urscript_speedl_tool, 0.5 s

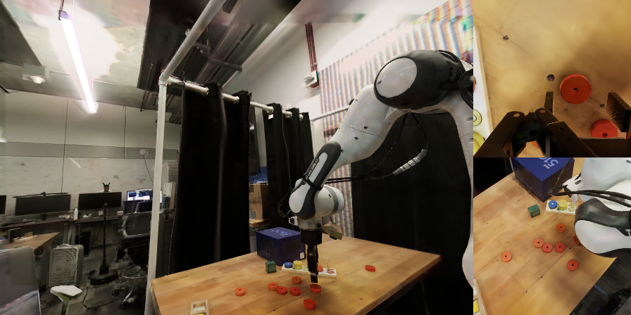R 259 333 733, 0 100 0, -41 0 -91, 54. Camera 379, 1 -14 99, 100 5 0

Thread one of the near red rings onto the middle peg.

speedl(in_tool([0.000, 0.000, 0.033, 0.00, 0.00, 0.00]), a=5)
rq_move(89)
